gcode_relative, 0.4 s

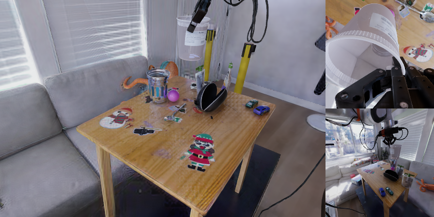R 661 -73 301, 41 5 -91, -44 89 -15, 5. Camera 328 593 433, 48 -71 -52, -83 -56 1

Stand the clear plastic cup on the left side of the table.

G91 G1 X-30.5 Y37.4 Z-0.3 A0.1 B0.1 C4.6 S0.0
